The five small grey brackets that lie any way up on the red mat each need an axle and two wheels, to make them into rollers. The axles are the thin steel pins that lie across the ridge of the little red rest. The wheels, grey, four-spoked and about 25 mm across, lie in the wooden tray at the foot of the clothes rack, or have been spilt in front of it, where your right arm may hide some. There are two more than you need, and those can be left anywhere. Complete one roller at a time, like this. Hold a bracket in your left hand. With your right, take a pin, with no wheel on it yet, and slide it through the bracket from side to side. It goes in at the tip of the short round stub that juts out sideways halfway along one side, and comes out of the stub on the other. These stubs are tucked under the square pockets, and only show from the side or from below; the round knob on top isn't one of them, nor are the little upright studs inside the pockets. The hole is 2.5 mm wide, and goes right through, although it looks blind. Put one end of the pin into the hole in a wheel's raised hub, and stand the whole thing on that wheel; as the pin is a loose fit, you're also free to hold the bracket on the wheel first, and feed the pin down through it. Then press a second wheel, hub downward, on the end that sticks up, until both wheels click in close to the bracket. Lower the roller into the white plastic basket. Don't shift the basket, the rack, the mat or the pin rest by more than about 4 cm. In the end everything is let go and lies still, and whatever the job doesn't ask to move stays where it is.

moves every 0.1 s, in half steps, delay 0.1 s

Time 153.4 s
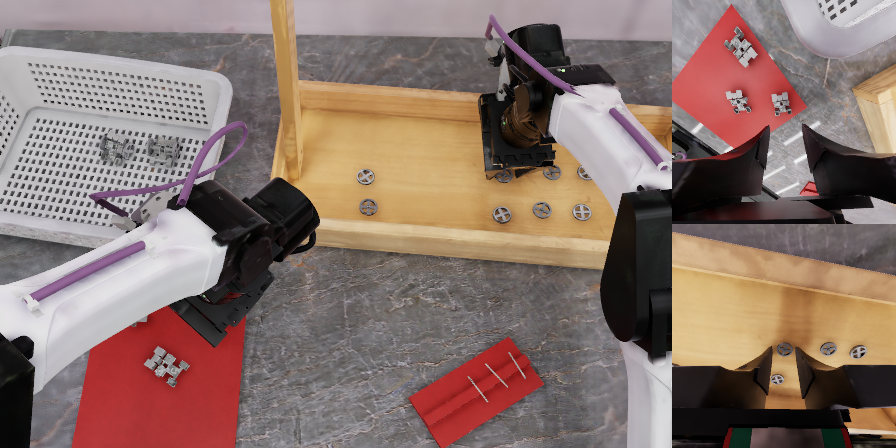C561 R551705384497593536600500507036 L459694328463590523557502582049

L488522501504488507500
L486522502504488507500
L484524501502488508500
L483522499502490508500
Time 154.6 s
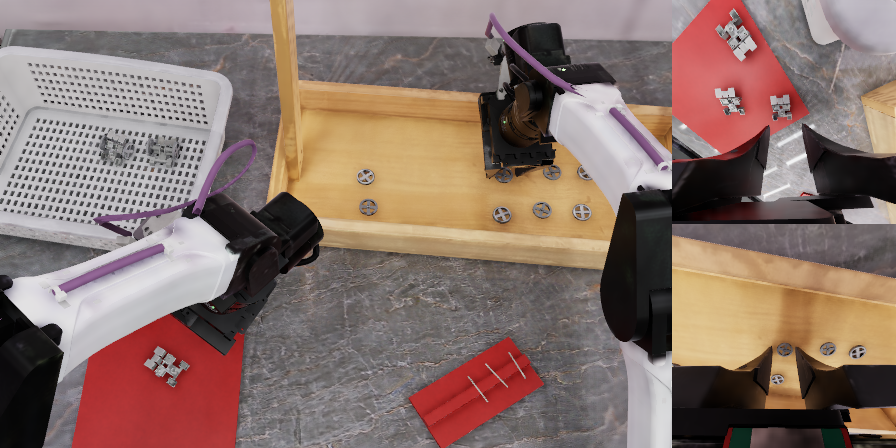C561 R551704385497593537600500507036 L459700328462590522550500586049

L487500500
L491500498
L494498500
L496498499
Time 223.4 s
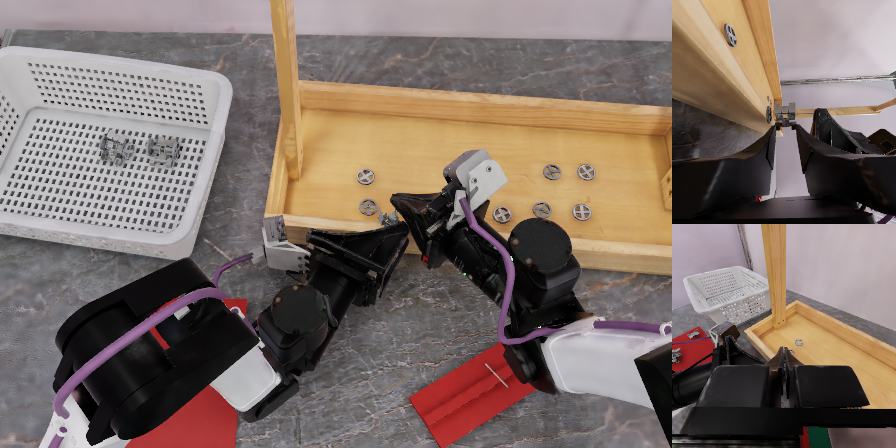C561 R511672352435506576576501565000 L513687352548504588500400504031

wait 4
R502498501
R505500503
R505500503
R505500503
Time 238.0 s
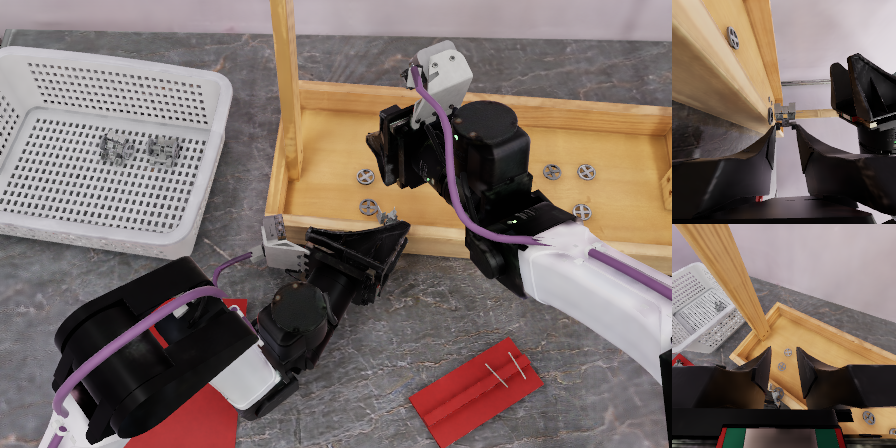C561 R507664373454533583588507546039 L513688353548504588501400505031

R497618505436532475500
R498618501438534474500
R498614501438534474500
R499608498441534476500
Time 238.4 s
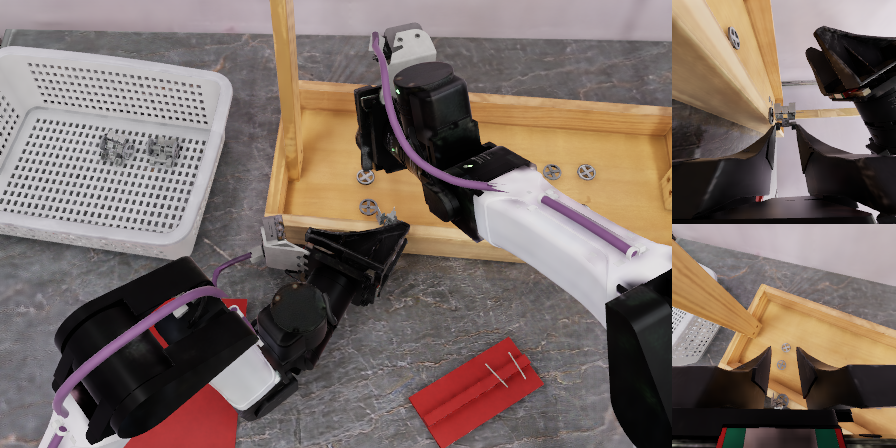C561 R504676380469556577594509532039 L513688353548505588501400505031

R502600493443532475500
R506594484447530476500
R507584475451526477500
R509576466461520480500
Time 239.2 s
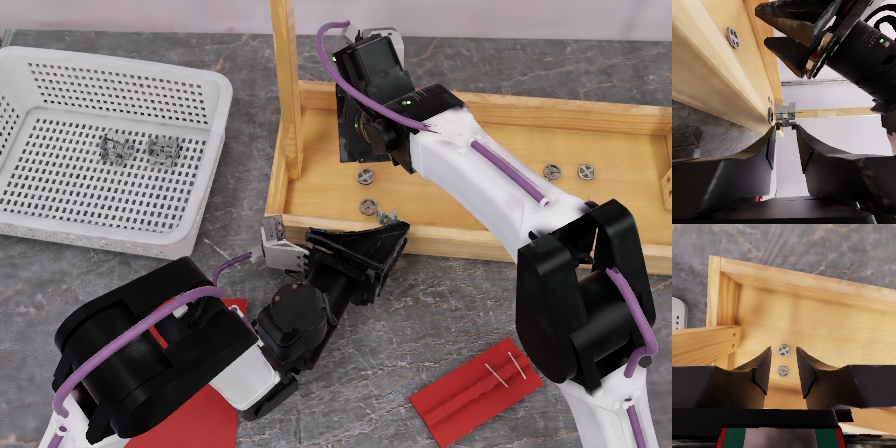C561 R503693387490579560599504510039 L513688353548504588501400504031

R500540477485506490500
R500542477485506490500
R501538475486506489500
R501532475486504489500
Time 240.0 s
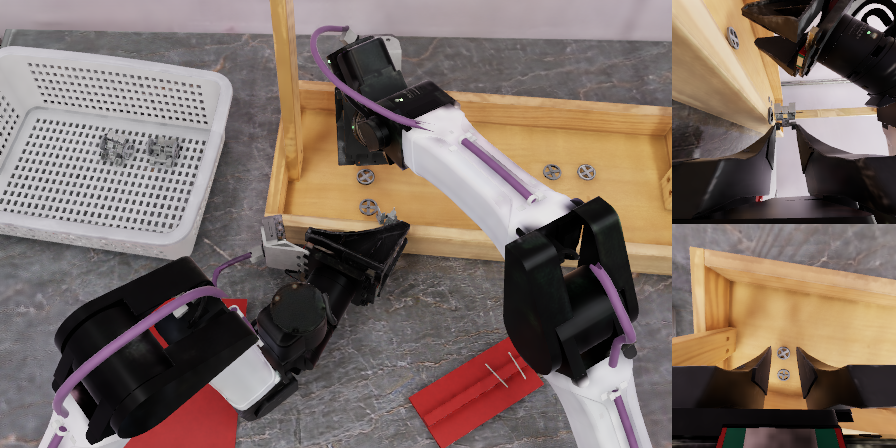C561 R503697387493582557600503508039 L513688353548504588501400504031

R501520475491502492500
R502518479492502494500
R504516486493502496500
R507514494
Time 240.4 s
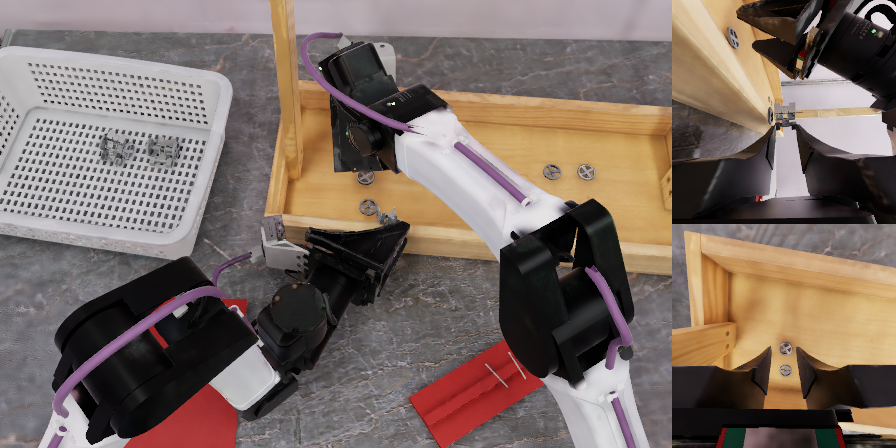C561 R502698384495583555600501507039 L513688353548504588501400504031

R508510500
R505502503
R502494506
R502492508
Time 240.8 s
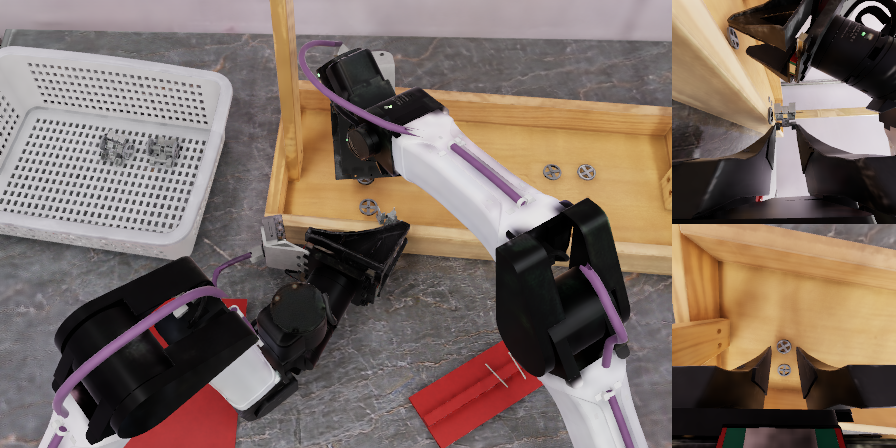C561 R503701383497585553600500507039 L513688353548504588501400504031

R502492508
R502492506
R500492506
R497492505
R497492505
R497492505
R497492503
R495492504
R495492504
R497492505
R499496502
hold
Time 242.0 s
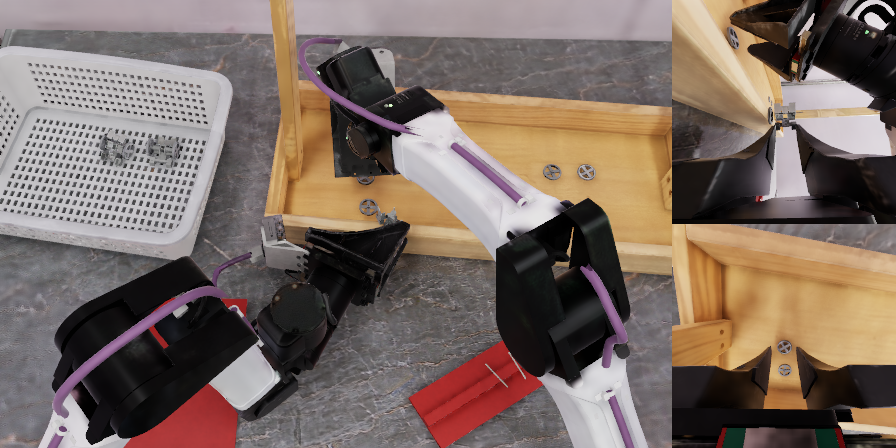C561 R503700384496585553600500507039 L513688353548504588501400504031

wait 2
R500506500 L500500500
R500512500 L500502500
R500516500
R501522498
R503530495 L500504500
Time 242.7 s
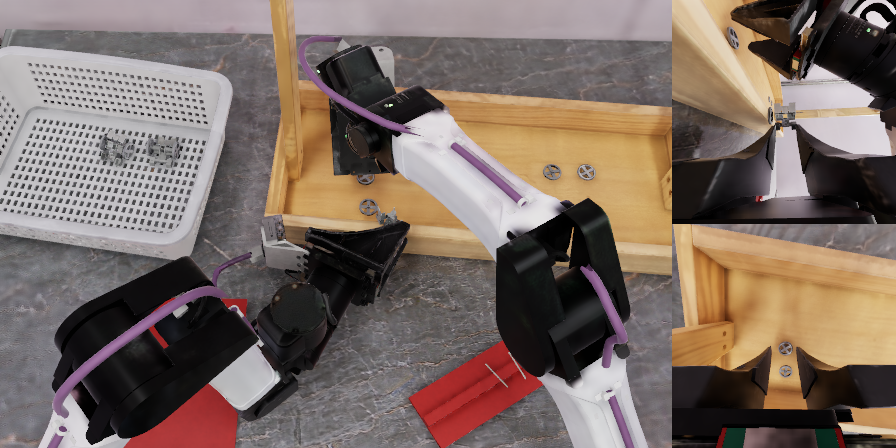C561 R502699385496584555600501507039 L513688353548504588501400504031

R504534493
R504532491 L502504499
R504528491 L502504499
R504526491 L500506500
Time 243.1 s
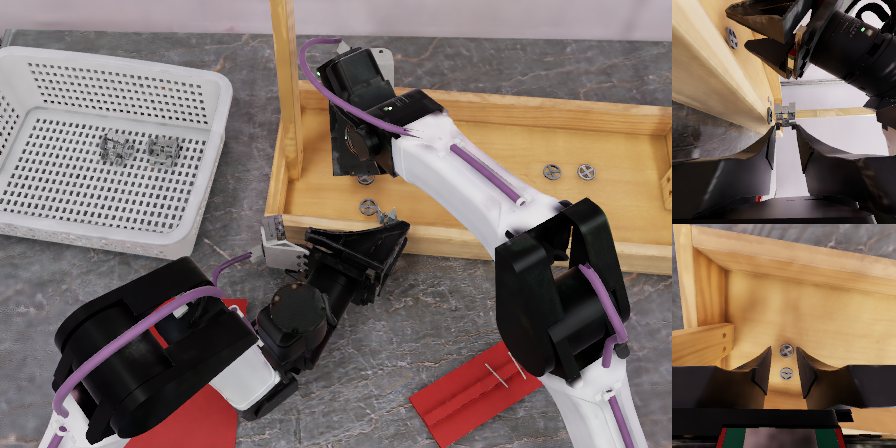C561 R502700385495583555600501507039 L513687353548504588500400504031

R505526490 L500506500
R505526488 L500506500
R505526488495498497500 L500506500
R505524490 L500506500
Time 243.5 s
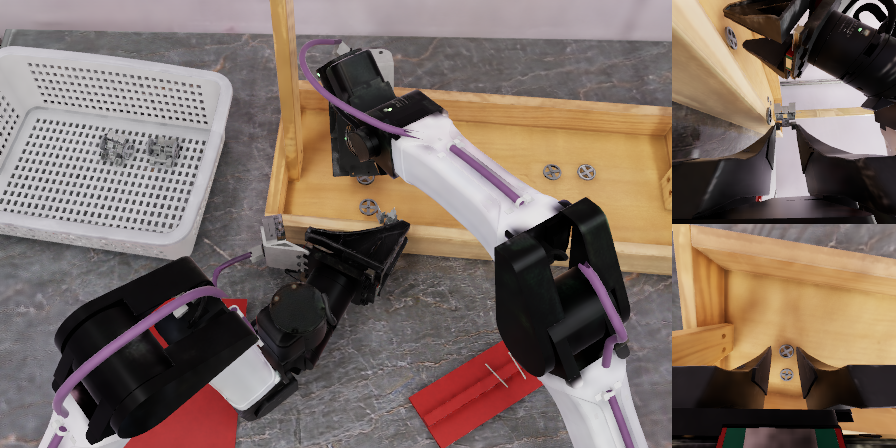C561 R502701385495583555600501507039 L513687353548504588500400504031

R503514495 L500506500
L500506500
L500506500
L500506500
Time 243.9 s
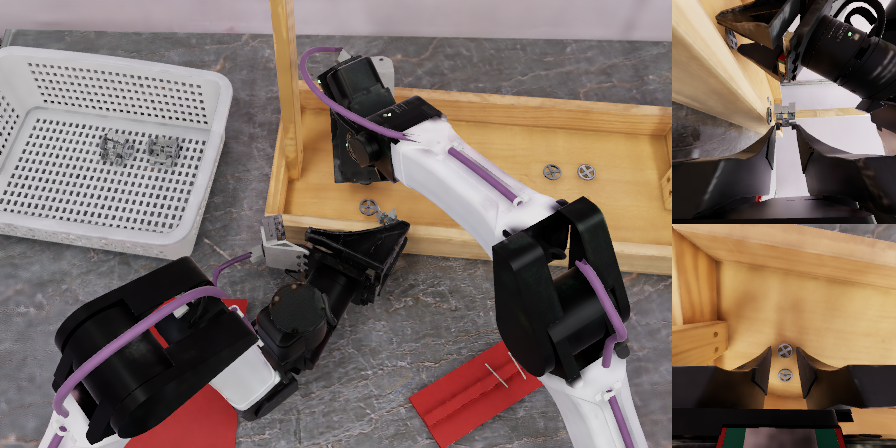C561 R503703384496584554600500507039 L513688353548504588500400504031

hold
R499504498
hold
hold
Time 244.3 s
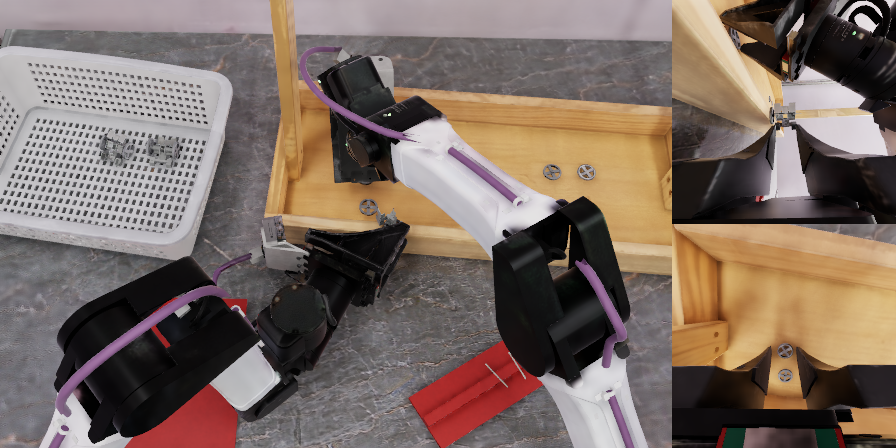C561 R503703384496584554600500507039 L513688353548504588501400504031

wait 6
R502502499499500498461
R502502499499500498461
R502502499500500500475
R502500499500500500476
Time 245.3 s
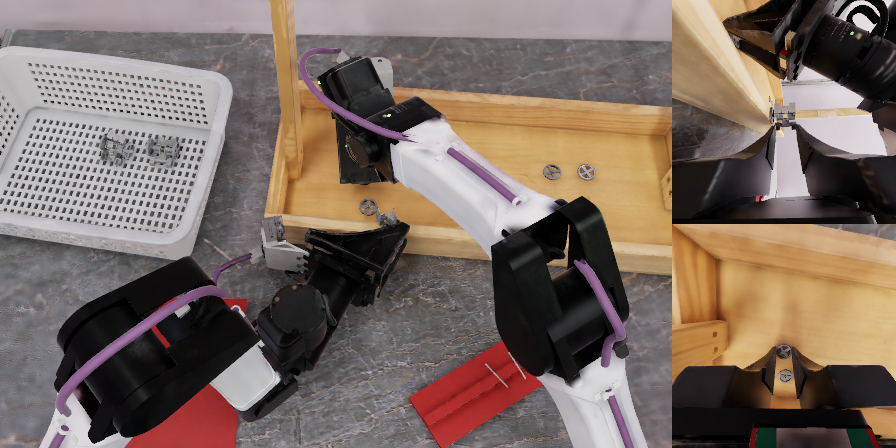C561 R502704384496584554600500508024 L513688353548504588501400504031

R502500499500500500476
R502500499500500500476
R502488499
R500476500
R500464500
R500452500
R501410498
R503374495
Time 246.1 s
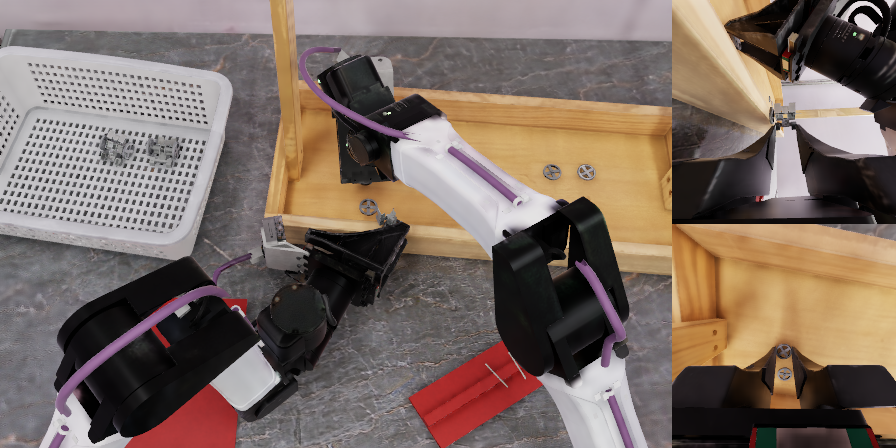C561 R503702383496585553600500508024 L513688353548504588501400504031

R505350488
R510340476
R522360448
R532378424
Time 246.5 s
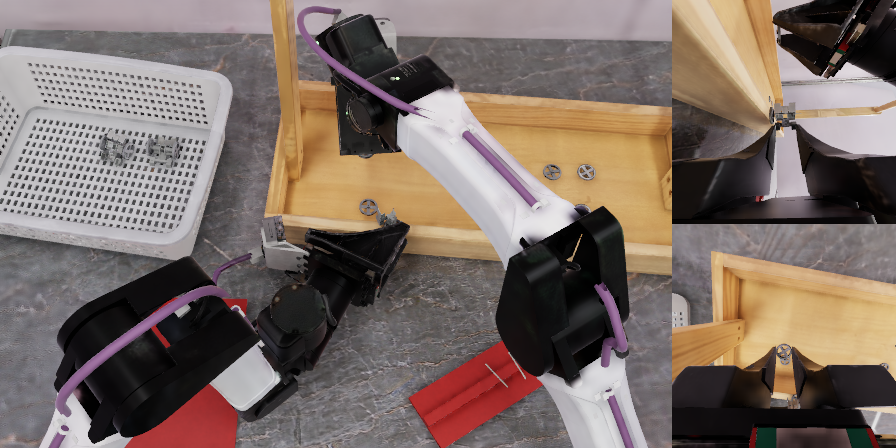C561 R503686384495584555600500508024 L513688353548504588501400504031

R542406402
R544414400
R537422412507504504490
R520432434513504509490
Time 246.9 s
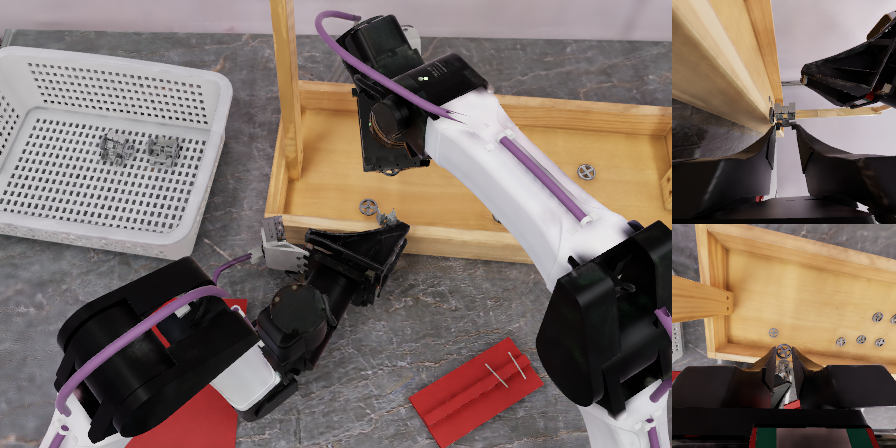C561 R511679370499587548600497508024 L513688353548504588501400504031

R505442453515504510490
R499454461515502508490
R492456467513502509490
R490456480515502508490
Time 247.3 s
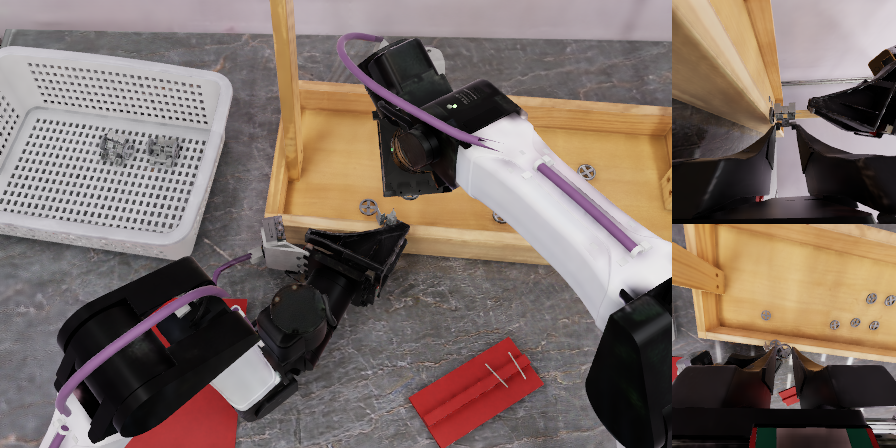C561 R515677361499587549600497508024 L513688353548504588501400504031

R485458490515504508490
R480464495515504508490
R478468496512502507490
R477472494512502505490
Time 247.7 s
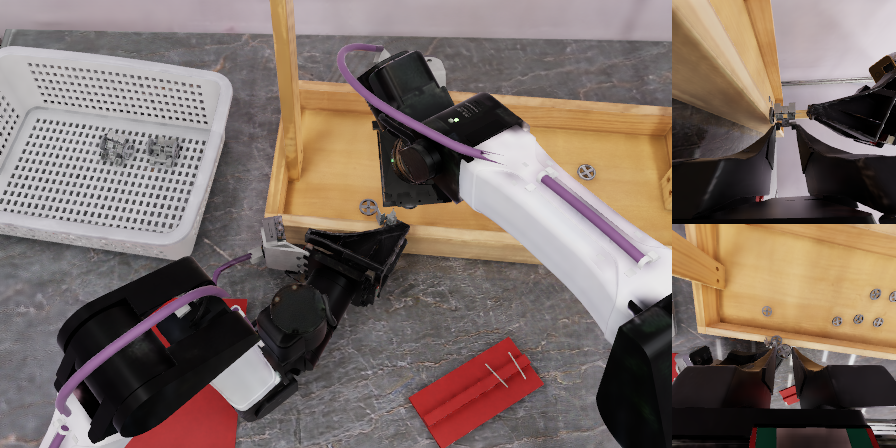C561 R514678359498587549600498508024 L513688353548504588501400504031

R479472494512504505490
R479474494512504505490
R484474496512504505490
R487468498512504505490
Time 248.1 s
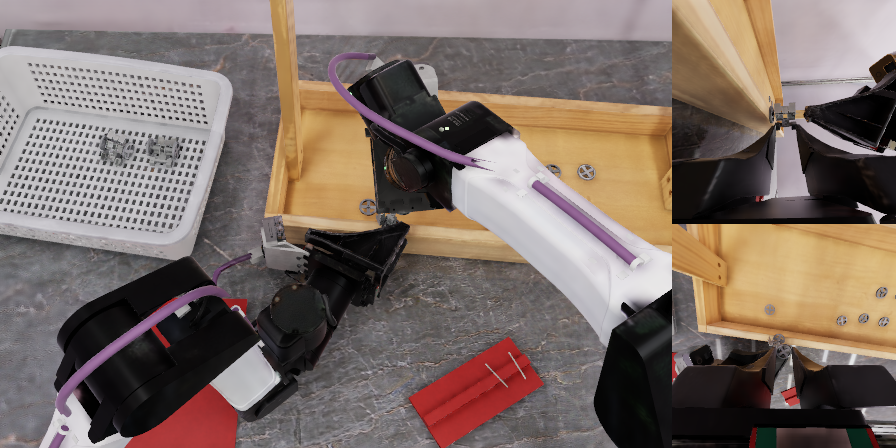C561 R513679358498587549600498508024 L513688353548504588501400504031

R483466499512502507490
R481462499512502507490
R481460499512502507490
R483460499510502507490
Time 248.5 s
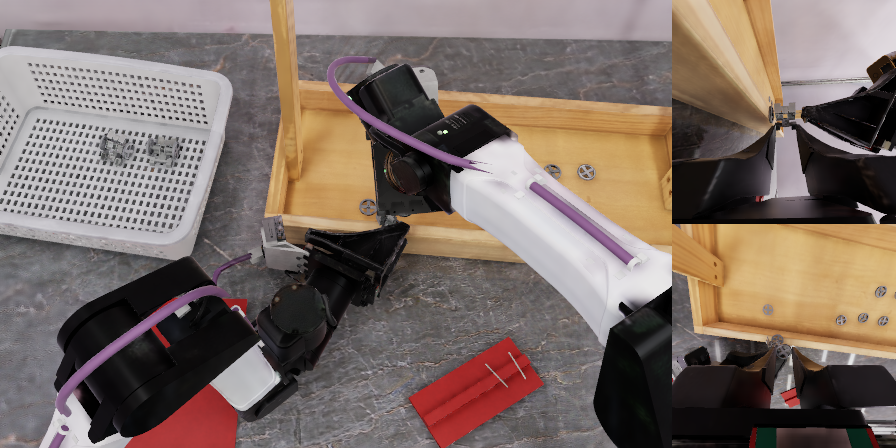C561 R513680358499587550600497507024 L513688353548504588501400504031

R483462499510502507490
R485466500509500508490
R488474501507500508490 L504508499
R496490501 L504508499
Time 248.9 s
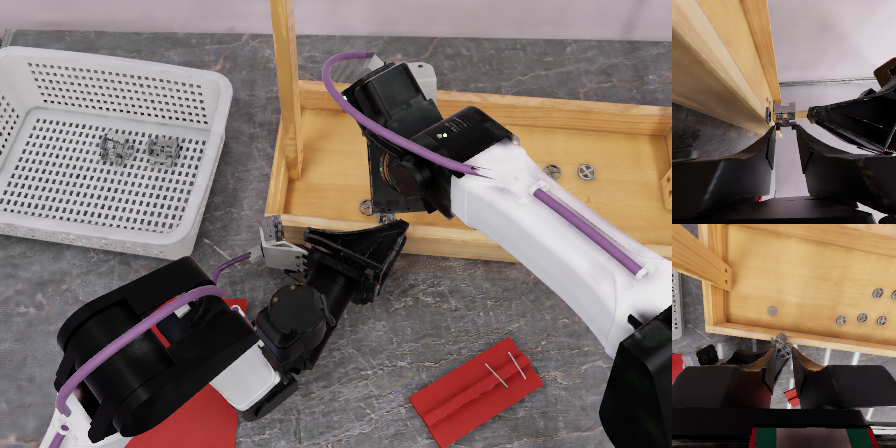C561 R511675357497584554600499507024 L513687353547503588499400503031

R505506503 L502506499
R509514502 L502504499
R509514502
R509514502
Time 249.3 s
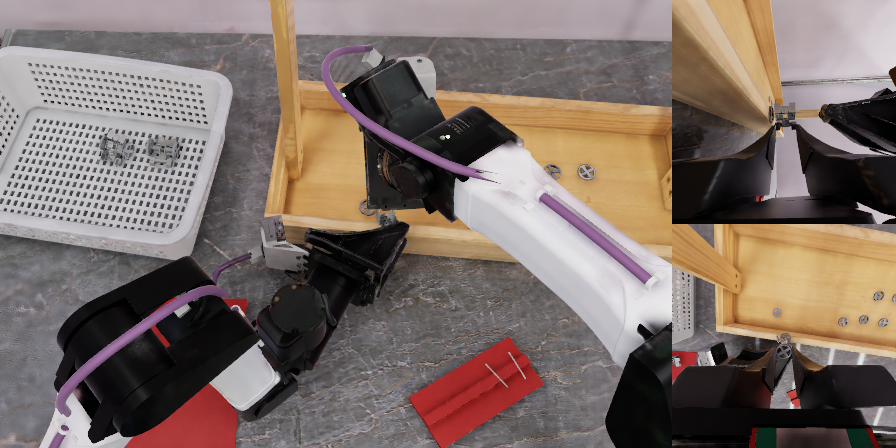C561 R509673357495583555600501507024 L513688353548504588501400504031

R506514500
R506514498
R506512498
R506512500
R506512498
R504512499
R504510499
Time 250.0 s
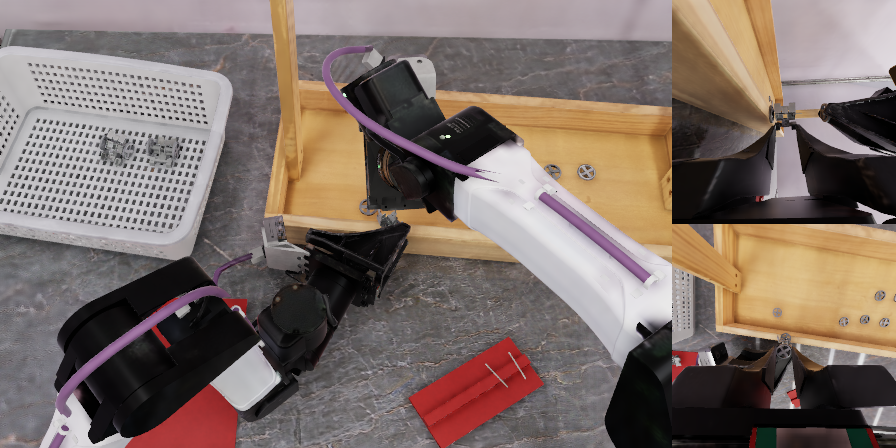C561 R510674357495583555600501507024 L513688353548504588501400504031

R503506497
hold
hold
hold
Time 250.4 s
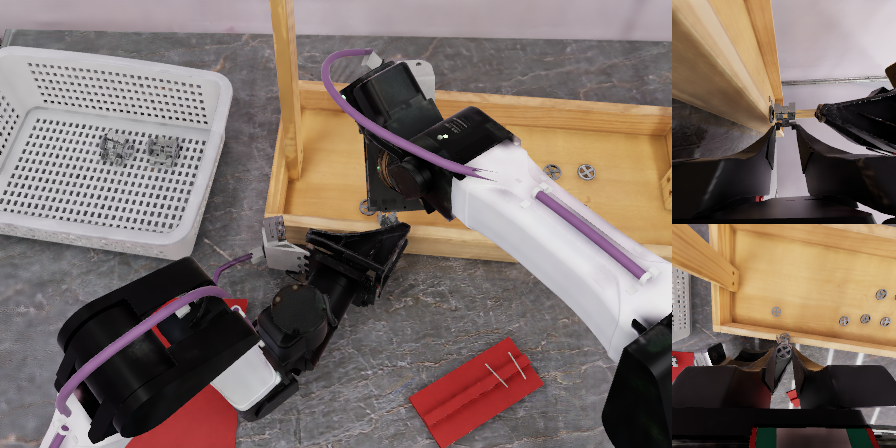C561 R510675357496584554600500507024 L513688353548504588501400504031

R502504499
R502508501
R503512503
R503516503
R499512504
R495508506
R494502508
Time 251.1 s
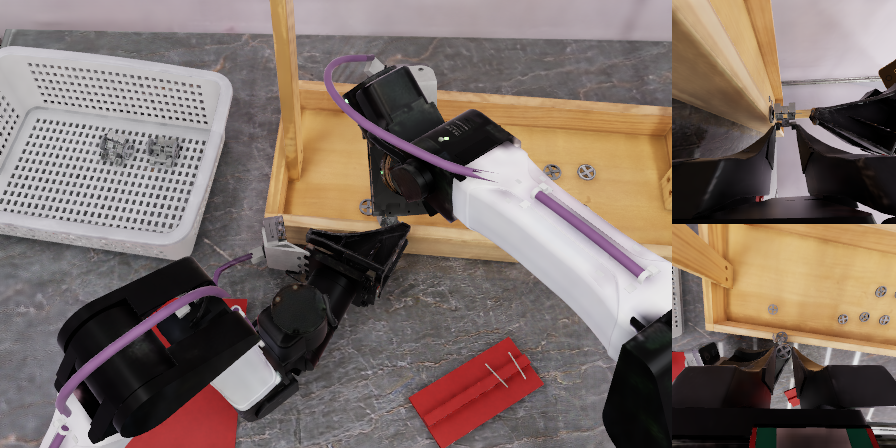C561 R511677357497585552600499507024 L513688353548504588501400504031

R492502509
R492502509
R494502508
R493502506
R495500506
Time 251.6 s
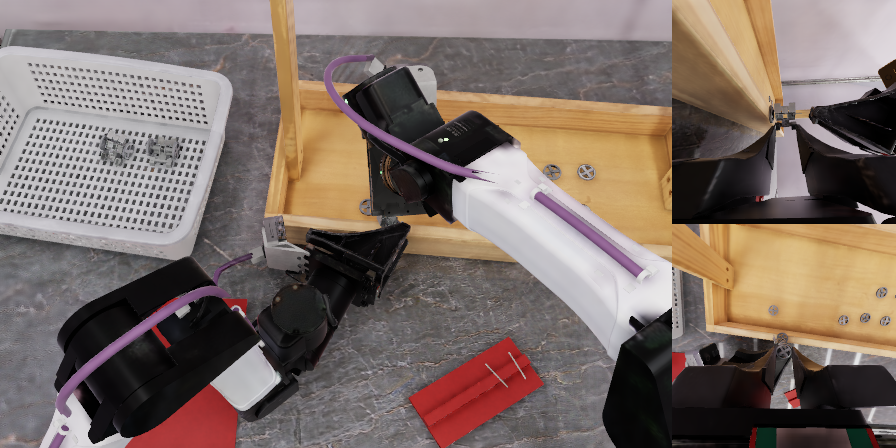C561 R511677357497585553600500507024 L513688353548504588501400504031

R497498503
hold
hold
hold
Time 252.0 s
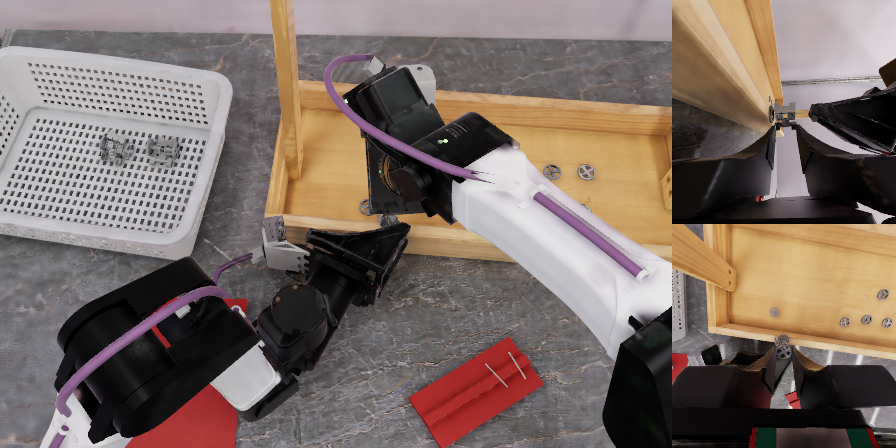C561 R510677358496584554600500507024 L513688353548504588501400504031

hold
R499506498
R499512498
R500518500
R500520500
R499518502
